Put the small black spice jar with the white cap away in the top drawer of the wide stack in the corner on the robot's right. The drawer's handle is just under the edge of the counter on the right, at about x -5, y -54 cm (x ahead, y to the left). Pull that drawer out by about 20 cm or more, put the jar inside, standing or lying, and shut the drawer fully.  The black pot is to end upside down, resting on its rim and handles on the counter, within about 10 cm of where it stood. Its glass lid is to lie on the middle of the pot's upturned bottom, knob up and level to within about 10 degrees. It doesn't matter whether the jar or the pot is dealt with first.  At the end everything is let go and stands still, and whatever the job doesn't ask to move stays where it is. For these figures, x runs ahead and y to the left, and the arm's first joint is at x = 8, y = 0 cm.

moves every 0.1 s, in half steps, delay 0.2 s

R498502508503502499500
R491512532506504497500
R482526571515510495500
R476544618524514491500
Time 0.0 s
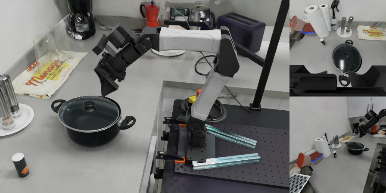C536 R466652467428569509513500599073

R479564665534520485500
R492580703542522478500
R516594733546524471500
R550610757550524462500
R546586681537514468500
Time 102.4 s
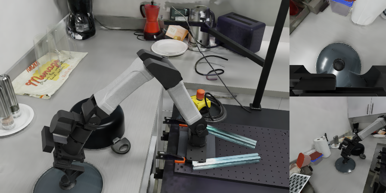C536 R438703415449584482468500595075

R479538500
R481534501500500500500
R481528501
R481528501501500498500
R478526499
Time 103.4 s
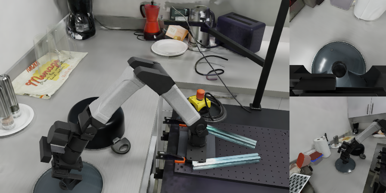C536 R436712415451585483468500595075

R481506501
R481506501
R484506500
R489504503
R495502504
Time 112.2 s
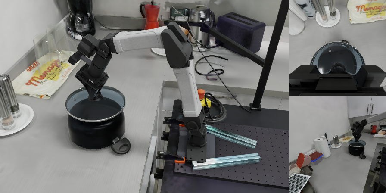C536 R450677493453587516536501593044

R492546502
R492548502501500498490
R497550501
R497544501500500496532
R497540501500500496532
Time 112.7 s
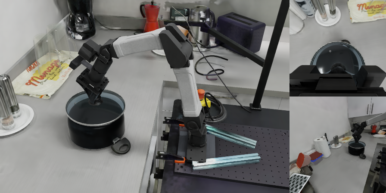C536 R450682493452586516535502594044

R497536501500500496531
R505538499498500492511
R513542494497500489500
R517544494496500486500
R517544494496500486500
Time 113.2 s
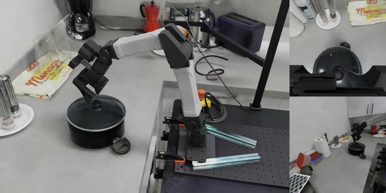C536 R448682494449584518535502594075

R535522488496500484500
R548492481496500484500
R550458481495500488500
R549434482497500494500
R542412487
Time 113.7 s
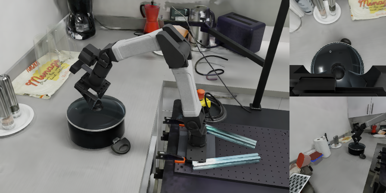C536 R451686493455588515535502594075

R532398488
R528396491
R531402490
R526404492502500504500
R519402495503500506500
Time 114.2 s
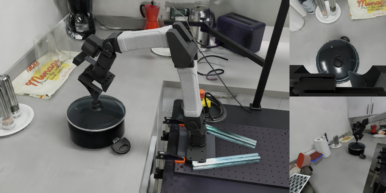C536 R457675490456589515535502593075

R515424497503500506500
R515446497
R518466497
R515474497
R510472499
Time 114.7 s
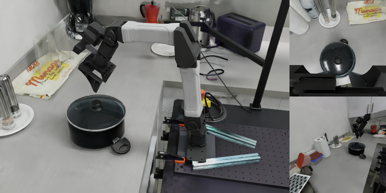C536 R457664490454587516535502594075

R509472501
R507472500
R504478500
R503486502
hold
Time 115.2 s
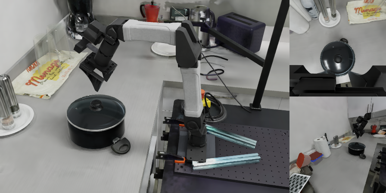C536 R459662490454587516535502594075

R501504503
R500506500
R498506499
R498504499
R498504499
R498504499
R498504499
R498504499
R498504499
R498504499
R498504499
R498504499
R498504499
R498504499
R498504499
R500504500
R499504502
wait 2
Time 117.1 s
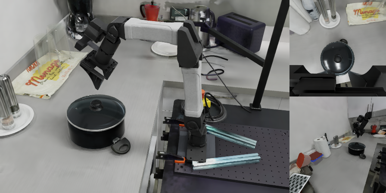C536 R459661490453587516535502594075

done
